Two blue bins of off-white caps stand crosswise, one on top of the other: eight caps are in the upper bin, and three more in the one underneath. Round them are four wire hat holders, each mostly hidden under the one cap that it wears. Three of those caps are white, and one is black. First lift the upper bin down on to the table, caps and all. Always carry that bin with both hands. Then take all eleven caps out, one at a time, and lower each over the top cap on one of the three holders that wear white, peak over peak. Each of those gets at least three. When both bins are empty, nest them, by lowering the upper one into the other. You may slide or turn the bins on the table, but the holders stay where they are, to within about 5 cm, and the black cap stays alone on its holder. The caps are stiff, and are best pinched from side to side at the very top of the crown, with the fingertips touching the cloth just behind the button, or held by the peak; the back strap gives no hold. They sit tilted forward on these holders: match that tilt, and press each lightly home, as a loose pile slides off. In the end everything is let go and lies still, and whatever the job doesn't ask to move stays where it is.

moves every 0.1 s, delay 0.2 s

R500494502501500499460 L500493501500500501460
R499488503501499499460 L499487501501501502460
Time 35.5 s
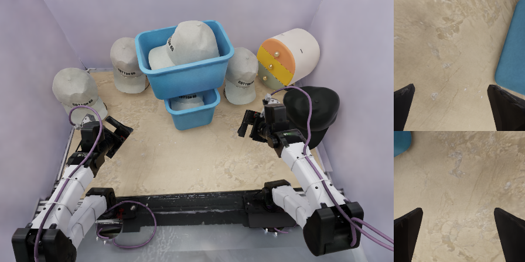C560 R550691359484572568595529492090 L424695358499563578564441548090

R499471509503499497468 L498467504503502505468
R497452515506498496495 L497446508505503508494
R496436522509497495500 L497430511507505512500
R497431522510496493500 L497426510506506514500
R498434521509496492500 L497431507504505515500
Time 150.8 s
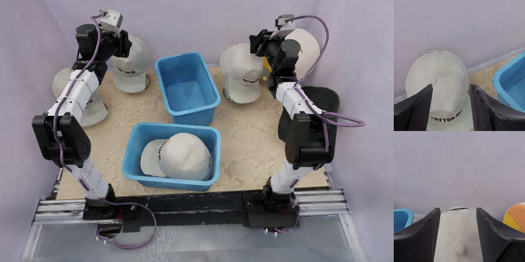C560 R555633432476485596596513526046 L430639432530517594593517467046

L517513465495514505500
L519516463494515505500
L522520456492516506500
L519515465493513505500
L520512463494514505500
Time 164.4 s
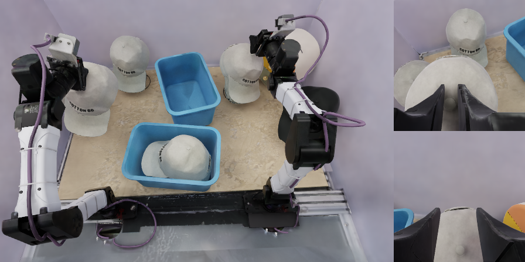C560 R555633432476485596596513526046 L408624382505521598597522491016

L457505523508478499490
L455509523508477499490
L454510524509476499490
L457509521509477499490
L458515521509477499490
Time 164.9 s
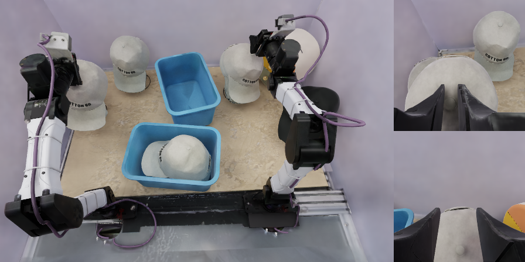C560 R555633432476485596596513526046 L396628390484516598597520512016

L458519520509476499490
L460519518509477499490
L463524519508480499490
L467526518508483498490
L472521513508486498490
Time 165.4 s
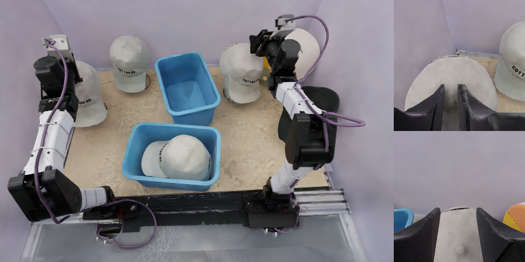C560 R555633432476485596596513526046 L386637398466512593593518532016

L473520512508488498490
L475520510507490498490
L477520509506491499490
L480518507505492499490
L484515505504494499490
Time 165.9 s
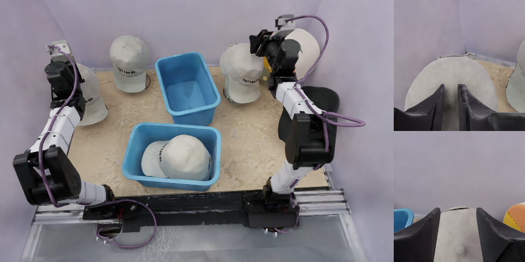C560 R555633432476485596596513526046 L379647405455508589589514543016

L486512503503495499490
L488512502502496500490
L489513502502496500490
L490513502502497500490
L491513502502497500490
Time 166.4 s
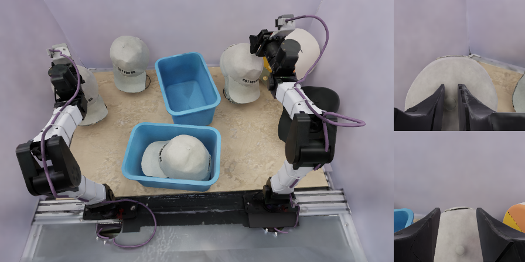C560 R555633432476485596596513526046 L375651407452507587587513547016

L491512502502497500490
L493510501
L494508500
L495506499
L495505498
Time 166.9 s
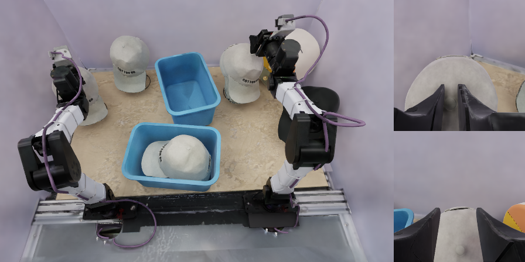C560 R555633432476485596596513526046 L373654409450506586586512549016

L495505498
L495505498
L495505498
L496504499
L497502499
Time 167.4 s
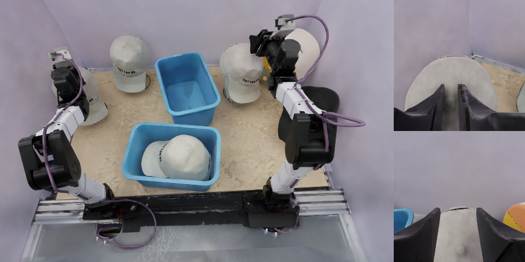C560 R555633432476485596596513526046 L373655409450505586586512550016

L498502499
L498501499
L498501499
L498501499
L498501499
L499501499
L499501499
L499501499
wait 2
L499501499499500500531
L499501499499500500531
L500501499499500500528
L502501500
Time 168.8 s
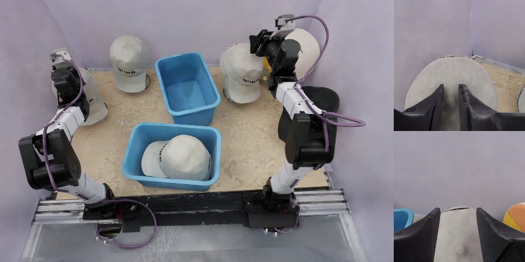C560 R555633432476485596596513526046 L372655409449504586586511550031

L503501501
L503501500
L503501501
L503497501
L502493500
L501480500
L501467500
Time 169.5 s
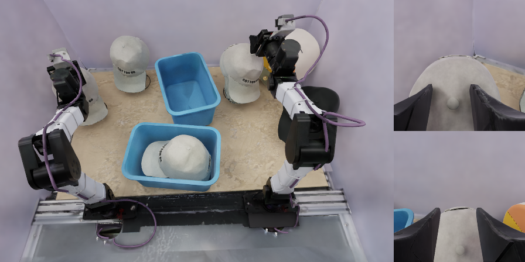C560 R555633432476485596596513526046 L371656408449505586585511551046

L501452500
L501440498
L501451496
L502469495
L502489496
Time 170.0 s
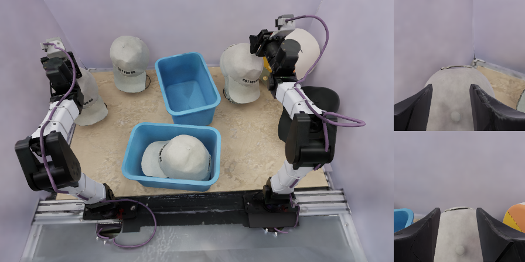C560 R555633432476485596596513526046 L371645410448505586585512551046

L502496498
L501492498
L501490499
L501489499
L501488499
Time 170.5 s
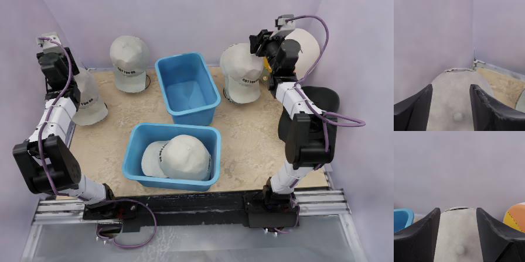C560 R555633432476485596596513526046 L371643409449507585585512550046

L500490499
L500492499
L500495499
L500498500
hold
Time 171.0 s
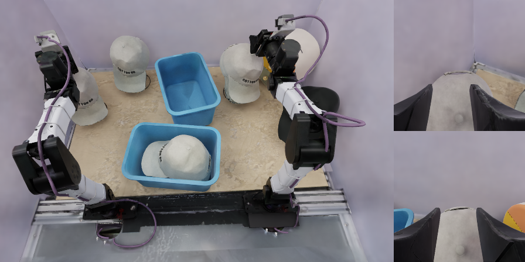C560 R555633432476485596596513526046 L371640408448506586585512551046

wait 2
L504498498499503500500
L507496496498505501500
L520496488496512502500
L533497481494519503500
L542503476492524504500
L546515474489526504500
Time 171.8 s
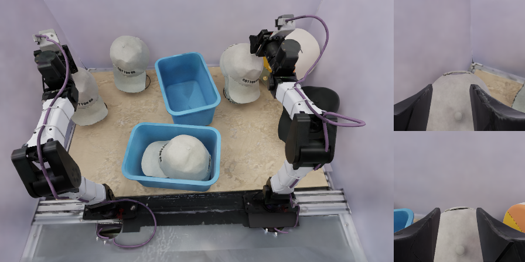C560 R555633432476485596596513526046 L374637406452505588587512547046

L538526483488522504500
L538534485486523504500
L540538484485524504500
L535536485486521503500
L539530481487522503500
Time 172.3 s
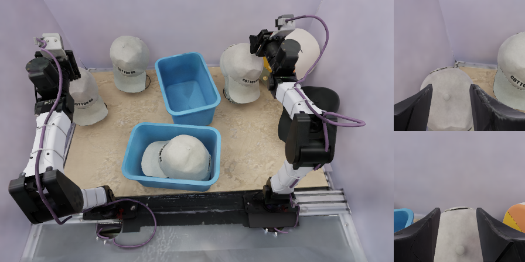C560 R555633432476485596596513526046 L388633396476507597596518522046

L542529480488524504500
L537531483488521503500
L540533481487523503500
L542533480487524504500
L538533482487521503500
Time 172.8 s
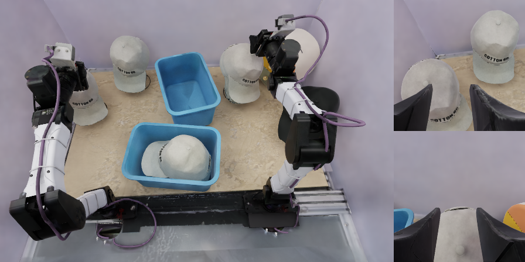C560 R555633432476485596596513526046 L399634389497512599597523500046

L541533479487522503500
L542532477487523503500
L538532480487521503500
L540531477487522503500
L542530476487523504500
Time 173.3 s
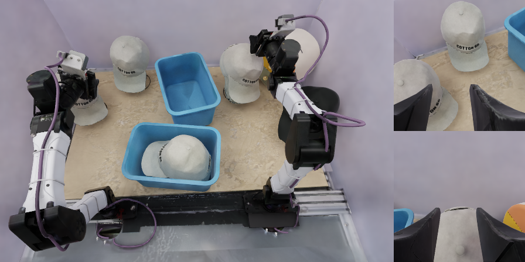C560 R555633432476485596596513526046 L411637382516519597594526479046

L538528477488521503500
L539524475489522503500
L540521473490523503500
L538518476491521503500
L540515474491522503500
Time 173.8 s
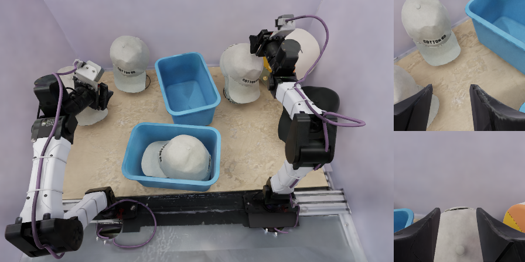C560 R555633432476485596596513526046 L425642373538530587585526454046

L541514472491523503500
L537514474491521503500
L538515472491522503500
L539515471490522503500
L537514473491521503500
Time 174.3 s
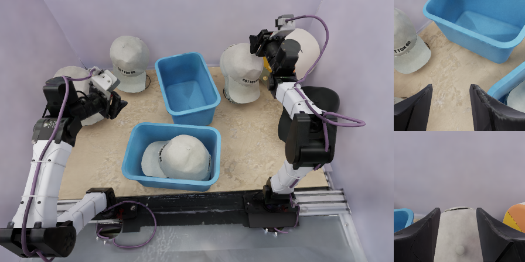C560 R555633432476485596596513526046 L438644366554537576572525436046

L538514472490521503500
L538515471490521504500
L536516473490520503500
L536516472490520504500
L536516472489520504500
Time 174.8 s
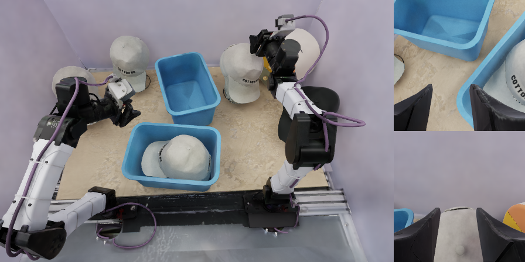C560 R555633432476485596596513526046 L454645355570543556552522418046

L535514474490519504500
L535514473490520504500
L535516472490520504500
L532515474490519504500
L534516473490520504500
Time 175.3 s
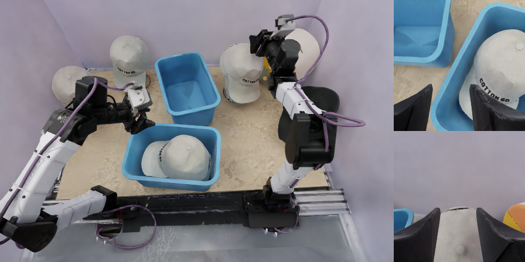C560 R555633432476485596596513526046 L465647347578549538534518408046

L535517472490521504500
L532516473491520504500
L533518472491521504500
L534520472491521504500
L531519474491520503500
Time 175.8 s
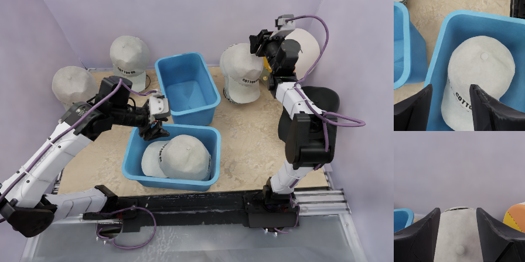C560 R555633432476485596596513526046 L479650338582555515510511401046

L530526475491520503500
L526528479491519503500
L526528480492519502500
L520523484493515501500
L516521488495511500500
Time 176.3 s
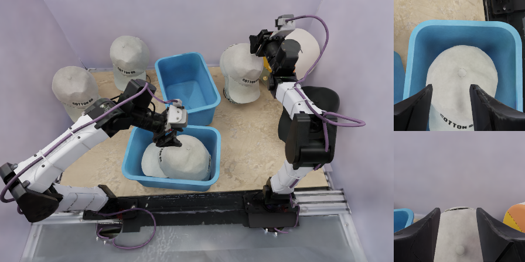C560 R555633432476485596596513526046 L489657332581559494490503401046

L513519490497507499500
L512523491497506499500
L510526491496505500500
L509525493496504500500
L509522493496504500500
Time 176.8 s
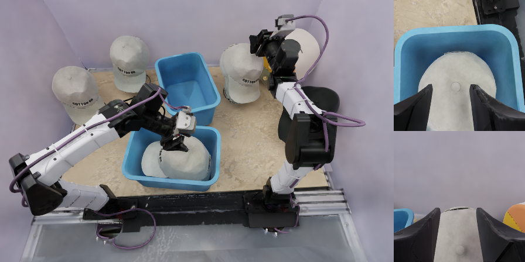C560 R555633432476485596596513526046 L493661330581558489484503401046

L508521493495504501500
L507522492495503501500
L507523492495503502500
L505523492494502503500
L504519493494502503500
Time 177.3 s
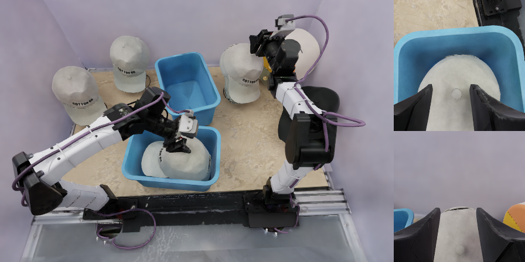C560 R555633432476485596596513526046 L495664330581557489483505402046

L502518495494501503500
L501518495494502503500
L501518494494502503500
L501519494494502503500
L501516494494502503500
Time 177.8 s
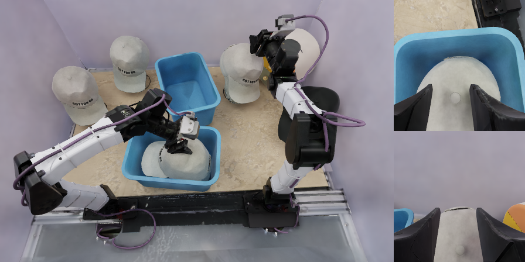C560 R555633432476485596596513526046 L496665330582556488482505402046

L501509494496502501500
L500503495497501500500
L499502495
L498502495
L498502496
